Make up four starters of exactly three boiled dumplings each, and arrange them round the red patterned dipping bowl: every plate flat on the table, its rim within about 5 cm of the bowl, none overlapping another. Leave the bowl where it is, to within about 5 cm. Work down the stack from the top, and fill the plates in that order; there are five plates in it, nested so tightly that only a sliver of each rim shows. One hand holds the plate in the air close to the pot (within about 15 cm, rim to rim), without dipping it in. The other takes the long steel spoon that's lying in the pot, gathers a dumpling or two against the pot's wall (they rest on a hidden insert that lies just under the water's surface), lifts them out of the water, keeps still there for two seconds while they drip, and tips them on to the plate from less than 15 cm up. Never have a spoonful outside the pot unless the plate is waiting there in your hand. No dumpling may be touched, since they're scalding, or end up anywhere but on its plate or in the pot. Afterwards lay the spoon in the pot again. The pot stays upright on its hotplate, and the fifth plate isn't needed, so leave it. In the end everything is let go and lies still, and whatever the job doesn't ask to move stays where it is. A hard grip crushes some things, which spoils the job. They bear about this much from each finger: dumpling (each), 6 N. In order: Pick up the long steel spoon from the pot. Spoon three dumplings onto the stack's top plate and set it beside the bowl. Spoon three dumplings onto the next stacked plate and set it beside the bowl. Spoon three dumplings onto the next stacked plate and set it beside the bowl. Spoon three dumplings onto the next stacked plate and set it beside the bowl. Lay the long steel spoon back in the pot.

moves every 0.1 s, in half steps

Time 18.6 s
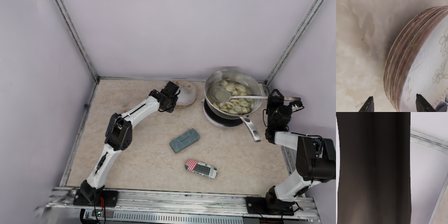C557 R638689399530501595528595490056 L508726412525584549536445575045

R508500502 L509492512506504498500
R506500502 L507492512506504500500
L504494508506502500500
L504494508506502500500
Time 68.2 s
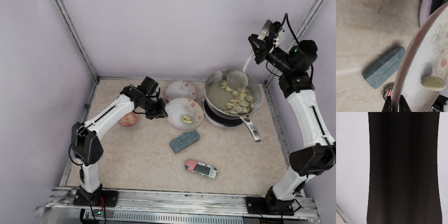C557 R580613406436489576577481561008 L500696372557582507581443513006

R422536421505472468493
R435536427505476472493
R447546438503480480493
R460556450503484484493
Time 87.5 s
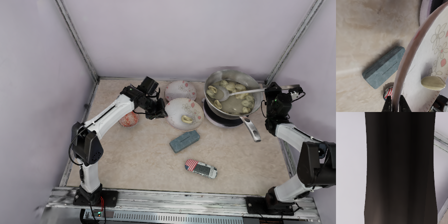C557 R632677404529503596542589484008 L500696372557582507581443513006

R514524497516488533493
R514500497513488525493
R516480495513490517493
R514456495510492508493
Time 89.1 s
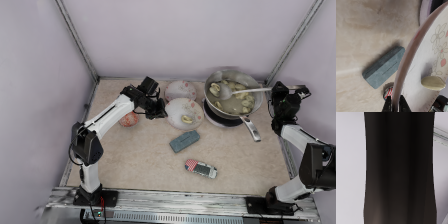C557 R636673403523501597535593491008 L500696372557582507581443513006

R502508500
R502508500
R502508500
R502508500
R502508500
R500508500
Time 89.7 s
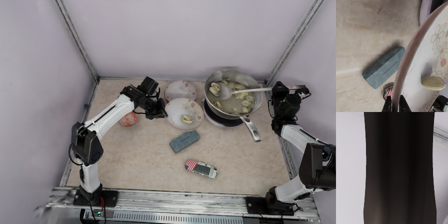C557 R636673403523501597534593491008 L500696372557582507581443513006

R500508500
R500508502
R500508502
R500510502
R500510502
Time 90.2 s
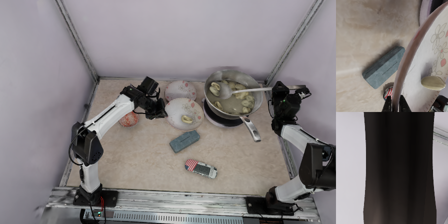C557 R636673403523500597534594492008 L500696372557582507581443513006

R500510502
R500510502
R500510500
R500506500
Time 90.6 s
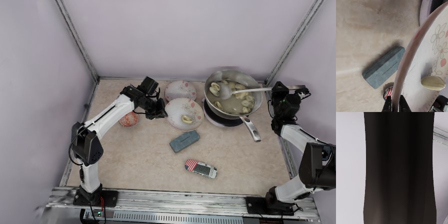C557 R636674403523500597534594491008 L500696372557582507581443513006

R500504500
hold
hold
hold
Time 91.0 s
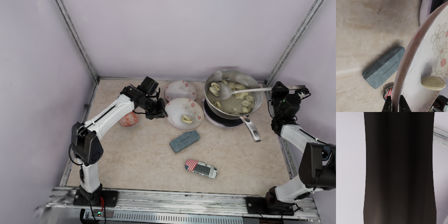C557 R636674403523500597534594491008 L500696372557582507581443513006

hold
hold
hold
hold
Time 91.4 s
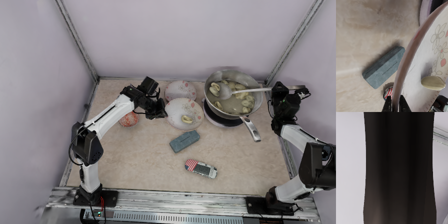C557 R636674403523501597534594491008 L500696372557582507581443513006

hold
hold
hold
hold
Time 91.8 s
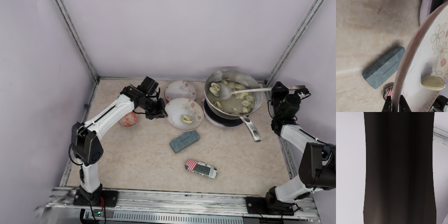C557 R636674403523501597534594491008 L500696372557582507581443513006

hold
hold
hold
hold
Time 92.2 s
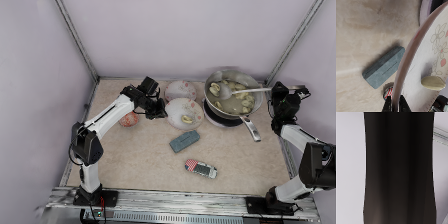C557 R636674403523501597534594491008 L500696372557582507581443513006

hold
R498490500
R498480502
R492458510500494500493
R487434517502490500493
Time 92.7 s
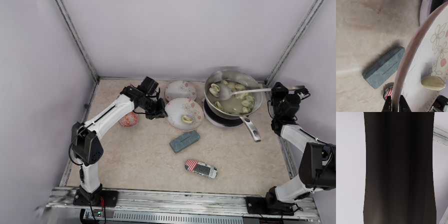C557 R636675404523503597534593489008 L500696372557582507581443513006

R470418537504478500493
R454414552506468500493
R439434563504458500493
R429464571500454500493
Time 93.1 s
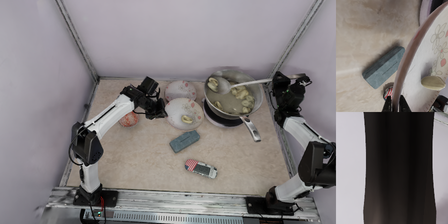C557 R631663411511498599535594498008 L500696372557582507581443513006

R435488561496458500493
R427490557496458500493
R416476554500458498493
R418462548504460498493
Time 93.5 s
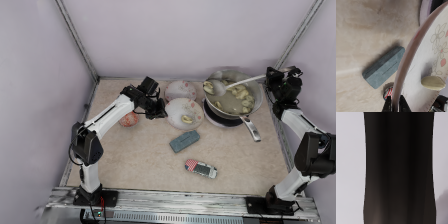C557 R624665420493501600535594501008 L500696372557582507581443513006

R410460546506458498493
R398464543506456496493
R400468541504458494493
R396472539504460492493
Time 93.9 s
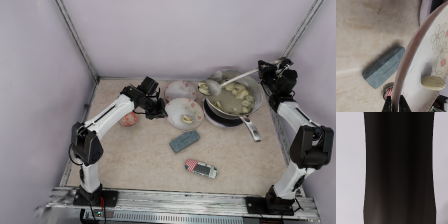C557 R613662428476498597535593510008 L500696372557582507581443513006

R393472535506460490493
R397470533506462490493
R393472529508460490493
R391474527505462488493
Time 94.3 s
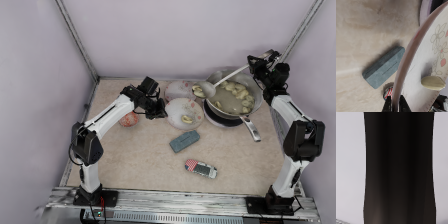C557 R601659434460496591535592519008 L500696372557582507581443513006

R389474523505462488493
R385476521505462488493
R385476517505462488493
R385480515505462488493
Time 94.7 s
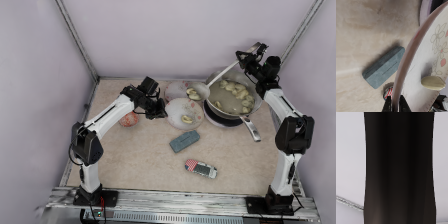C557 R586656439445494583534589529008 L500696372557582507581443513006

R414486506502472490493
R418478496508474490493
R417466486511474487493
R431458487514478489493
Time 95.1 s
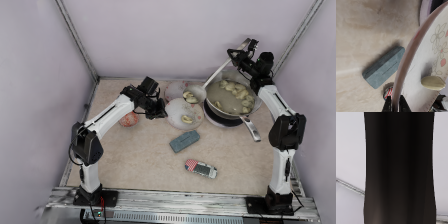C557 R576654440435493576533587537008 L500696372557582507581443513006

R438440467525484487493
R452430448533490484493
R461414432543494484493
R466386411555496483493
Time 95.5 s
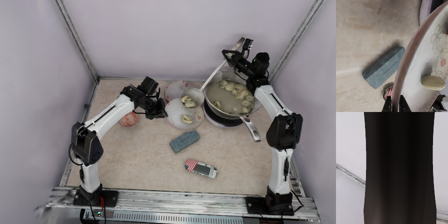C557 R570655438430491571536582545008 L500696372557582507581443513006

R472370417551498488493
R479372429546498490493
R478376423548498490493
R476392411549500488493
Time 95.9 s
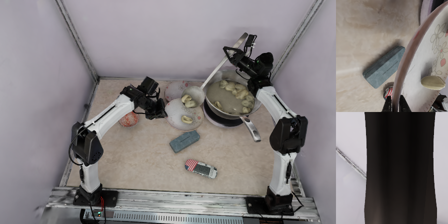C557 R568644431429482568539571559008 L500696371557582507581443513006

R469398397553500488493
R465386383559498487493
R472388403552498490493
R480398421544500492493
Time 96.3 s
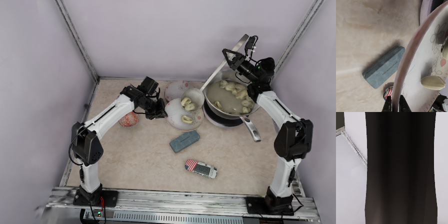C557 R564637420427474563541557571008 L500696372557582507581443513006

R484408419544502492493
R480422407546502492493
R476430409542502490493
R471418395548500492493
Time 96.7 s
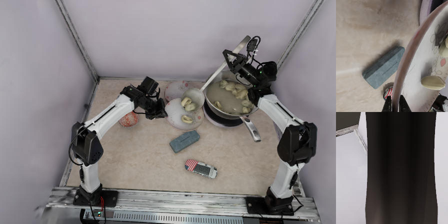C557 R562633412426468559542546578008 L500696372557582507581443513006

R473410387552500492493
R477416389550502492493
R477420385552502492493
R477424383554504490493
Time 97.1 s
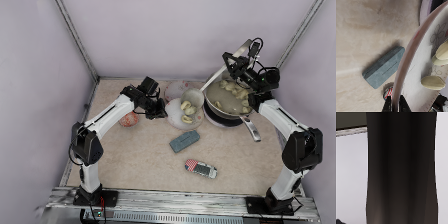C557 R559627400424461552543530585008 L500696372557582507581443513006

R477436391550504492493
R477438389550504490493
R477440389552504490493
R482450409544504490493
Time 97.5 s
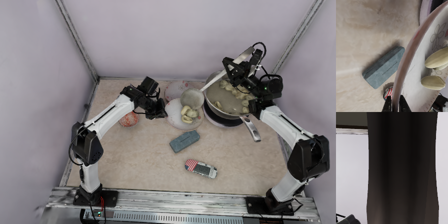C557 R556622386422455543543511590008 L500696372557582507581443513006

R489440438536504492493
R497430468528504495493
R514428505514510495493
R532422533506516496493
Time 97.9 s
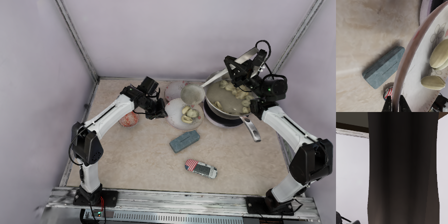C557 R555613381421451537543499590008 L500696372557582507581443513006

R532442547498518496493
R549478568488528495493
R556504582480532493493
R556512580478534493493
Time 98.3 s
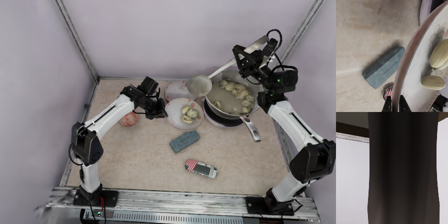C557 R562608387423453544550499587008 L500696372557582507581443513006

R568502581480540493493
R574496579482542495493
R571494575484542495493
R576496579486542495493
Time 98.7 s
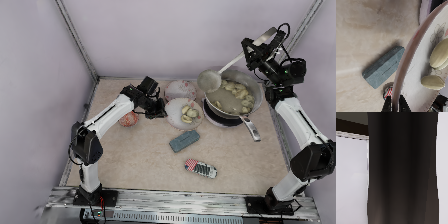C557 R572607396430458558562503578008 L500696372557582507581443513006

R576502581484544493493
R574504579484542493493
R578504579482544493493
R580502576484544493493
